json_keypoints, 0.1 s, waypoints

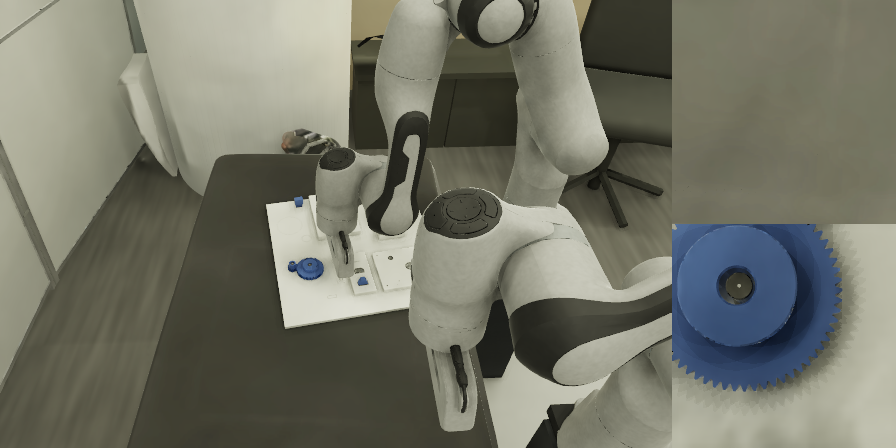R 433 -208 24, 1 0 -100, 16 -99 0, 27. L 318 245 304, -6 3 -100, -1 -100 -3, 77. Camera 469 584 919, -3 -71 -71, -100 4 0
{"right": {"points": [431.9, -207.9, 144.4, 428.7, -184.6, 24.4, 436.4, -230.9, 24.4]}, "left": {"points": [325.2, 242.2, 423.6, 317.5, 196.7, 302.5, 318.9, 294.1, 305.1]}}

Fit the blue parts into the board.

{"right": {"points": [433.3, -207.3, 143.1, 429.6, -183.9, 22.9, 437.5, -232.2, 23.3]}}
